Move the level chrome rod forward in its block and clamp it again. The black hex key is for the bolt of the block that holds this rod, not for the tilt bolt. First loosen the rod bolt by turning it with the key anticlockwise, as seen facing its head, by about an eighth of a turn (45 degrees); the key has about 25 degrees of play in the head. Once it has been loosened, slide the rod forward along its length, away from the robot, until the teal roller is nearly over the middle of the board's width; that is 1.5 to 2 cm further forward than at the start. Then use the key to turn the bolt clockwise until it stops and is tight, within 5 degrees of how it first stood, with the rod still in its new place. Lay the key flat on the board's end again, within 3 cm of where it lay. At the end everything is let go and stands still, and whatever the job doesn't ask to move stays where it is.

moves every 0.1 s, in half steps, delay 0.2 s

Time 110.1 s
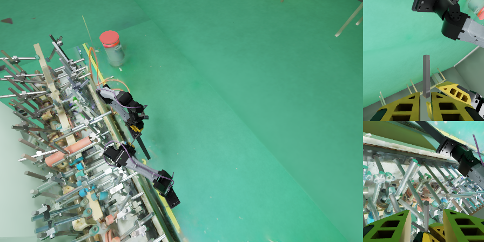C561 R427773381521576438579450465026 L418773358503564577424451544005

R506518483
R506518483
R509512486
R510512488
R510512488
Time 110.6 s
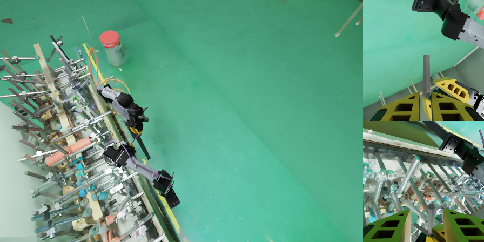C561 R426776378518576437580451465026 L418773358503564577424451544005

R507512488
R508506491
R506502494
R507504497
R505504496
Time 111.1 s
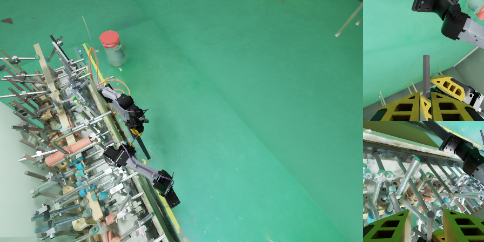C561 R427777377519575437580451465026 L418773358503564577424451544005

R504504498
R504502498
hold
hold
hold
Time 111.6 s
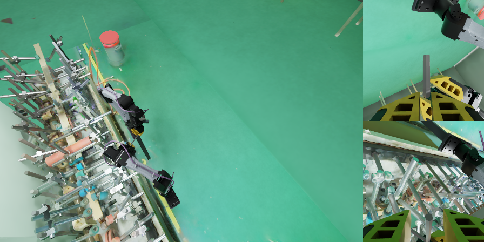C561 R427778376520575437580450466026 L418773358503564577424451544005

hold
hold
R500502500501500503474
R501504498501500503474
R501504498501500503492
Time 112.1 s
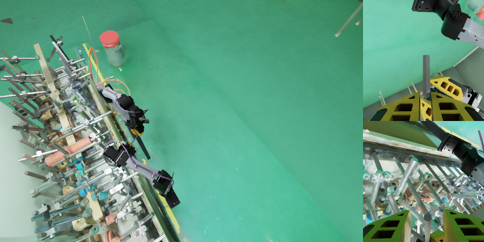C561 R427778376520575437580450466008 L418773358503564577424451544005

R500504500
R500504500
R500504500
R500504500
R500504500
hold
L499500502500500500521
L500500500500500500521
L499500502500500500516
L500502500
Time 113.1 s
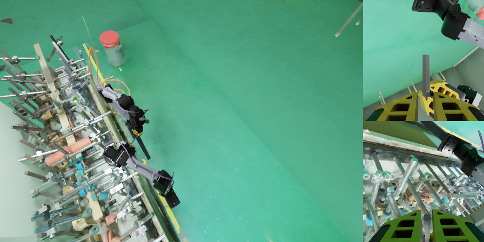C561 R427778376519575437580451465005 L418773358503564577424451543025

L500502500
L500502500
L500502500
L500502500
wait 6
L497492489
L498482477
L499472468
L497468460
L509472475503506514500
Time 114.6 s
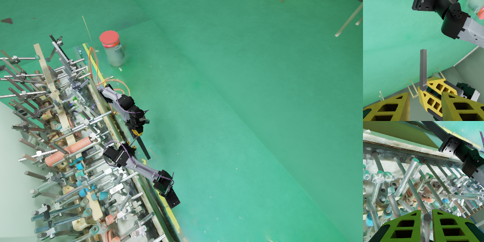C561 R427778376519576437580451465005 L418770356502563577424451543025

L520480491505510527500
L531480500507512538500
L527476503509510546500
L517474506511508554500
L506478506509506557500
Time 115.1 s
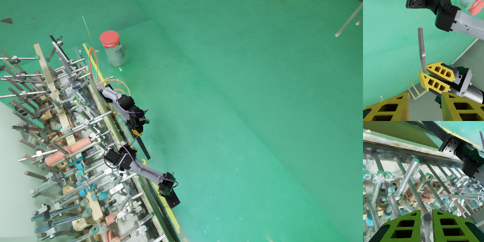C561 R427778376519576438580451465005 L423763353497559580433439542025

L502480501508504559500
L500476500509502560500
L500474496508500562500
L501472494510500563500
L501470491510498563500
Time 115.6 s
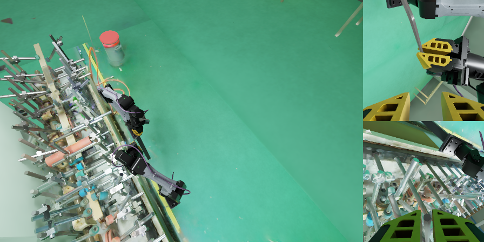C561 R427778376519576438580451465005 L432759352485550585456419539025

L499470490510498563500
L500468488510496563500
L501466487509496565500
R501502484499508497495 L503466483509494565500
R501506468499516497495 L502464482511494566500
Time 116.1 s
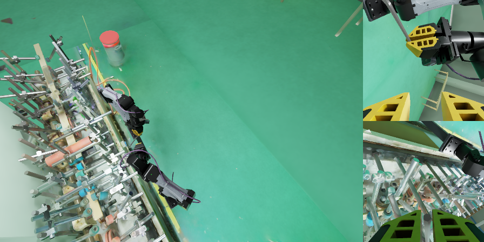C561 R427778376519576438580451465005 L440754348473536589485407533025

R501514442499530494495 L503464481511494566500
R508520420497540493495 L503462481511492566500
R510522402493548489495 L506458480509492565500
R509522395490550486495 L504462479508492562500
R508512415488540485495 L493468484507490549500
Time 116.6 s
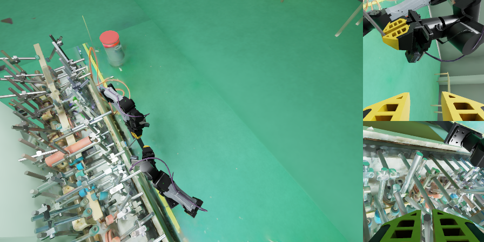C561 R426782368509577437575453453005 L448749343466517592518405525025

R504508418485540483495 L496468483507490549500
R503512412485544483495 L499468483509490550500
R502514418488540485495 L498470485507490545500
R500516413486540484495 L502466482508488548500
R499510407481542481495 L503464481509488550500
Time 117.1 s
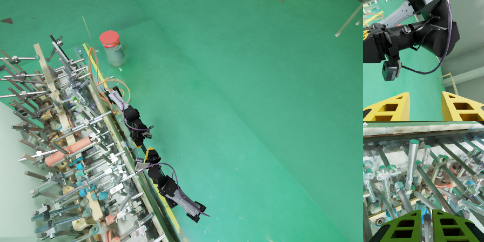C561 R426787354496576435559449438005 L453747339464504593541411520025

R498504416480538483495 L499470483507488545500
R497510411480540483495 L485474486493484564500
R495512407478542482495 L477478495479484582500
R493508413478538482495 L473484497476484579500
R490514411477540481495 L475484498471484588500
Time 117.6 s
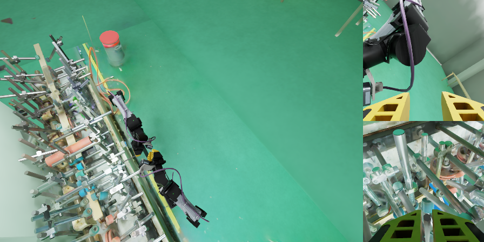C561 R424791341487572432542442430005 L457744336464496593564426521025

R486514409475542480495 L479484499467484597500
R488512417476538482495 L479484499471486588500
R484516412476538482495 L478484498469484591500
R480516407472540480495 L476484497466482599500
R482512416473536483495 L478484498471484588500
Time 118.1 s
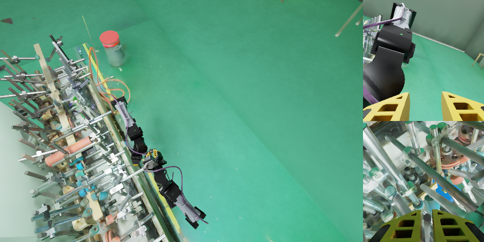C561 R422796328478569431523435428005 L457744336465497594589468532025

R477516412471538482495 L478484498469484591500
R474518410470538481495 L476484497467484597500
R476512419471536482495 L478484498472484586500
R469516417470536484495 L479484499469486591500
R470514420468534483495 L481486500469486591500
